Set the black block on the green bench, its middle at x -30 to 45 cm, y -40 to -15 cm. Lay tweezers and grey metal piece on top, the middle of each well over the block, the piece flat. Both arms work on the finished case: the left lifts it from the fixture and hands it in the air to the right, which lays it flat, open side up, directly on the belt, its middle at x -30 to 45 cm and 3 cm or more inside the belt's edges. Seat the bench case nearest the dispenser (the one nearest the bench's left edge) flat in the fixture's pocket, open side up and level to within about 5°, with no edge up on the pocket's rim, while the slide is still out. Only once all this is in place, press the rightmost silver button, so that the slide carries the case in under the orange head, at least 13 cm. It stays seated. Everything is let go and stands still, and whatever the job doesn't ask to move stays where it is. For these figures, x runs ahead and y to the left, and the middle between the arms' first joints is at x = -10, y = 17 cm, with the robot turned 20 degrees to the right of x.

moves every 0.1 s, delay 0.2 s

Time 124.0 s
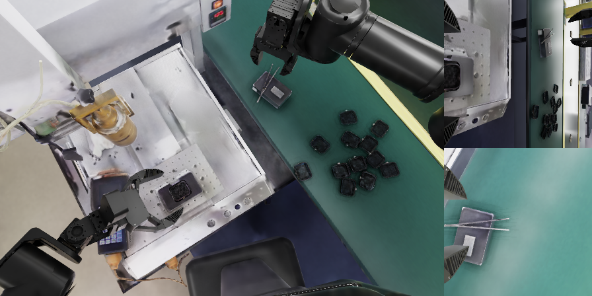C575 R531664345503600506590500456057e594599286 L475675270575547546552500415095e398615167

hold
hold
L500501500500500500460
L500502500500500500460
L501503500500500500463
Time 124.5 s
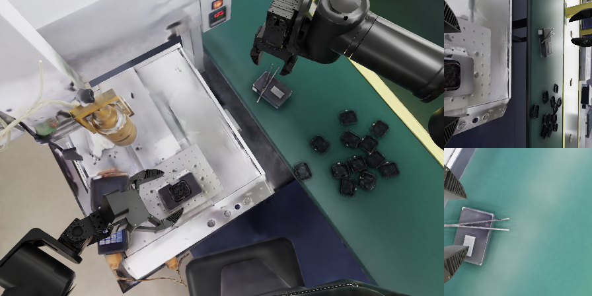C575 R531664345503600506590500456057e594599286 L475675269575547546552499415093e398615167

L502503499500500500478
L502503499500500500493
L501503499
L501504500
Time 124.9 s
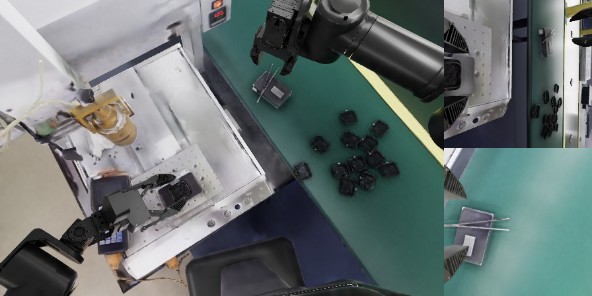C575 R531664345503600506590500456057e594599286 L476676269575547546552500415054e398616167

L501504500
L500503499
L500503499
L501504500
